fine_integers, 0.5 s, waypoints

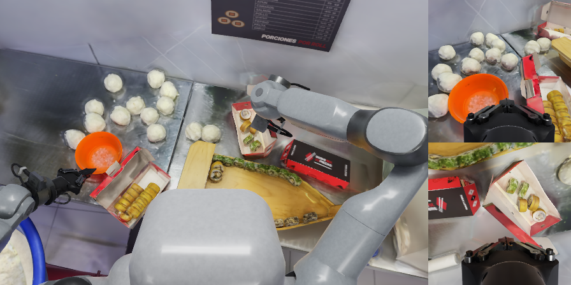R 579 -234 193, 36 -19 -91, 48 88 0, 0. L 409 345 146, 61 -46 -64, -60 -80 0, 0. Camera -22 -46 1253, 43 1 -90, 0 -100 -1
57947,-23391,19267,6708,26441,-1416,0,40868,34506,14581,24923,-8316,11585,0

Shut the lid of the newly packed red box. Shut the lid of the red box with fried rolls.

57981,-25188,16901,6754,26475,-1439,0,40708,34254,14236,24929,-8316,11583,0
